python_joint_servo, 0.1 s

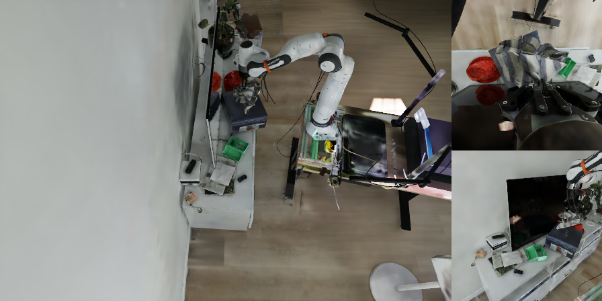R joints -6 -1 0 -125 2 125 -16, 526 -51 878, -2 1 -100, -17 99 2, 13. Camera 308 1256 2320, 13 -49 -87, -97 -25 0
arm.servo_j([-0.102, -0.022, -0.003, -2.183, 0.036, 2.177, -0.278])
arm.gripper.move(0.013)

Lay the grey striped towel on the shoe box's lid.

arm.servo_j([-0.112, 0.061, -0.014, -2.183, 0.025, 2.276, -0.311])
arm.gripper.move(0.000)
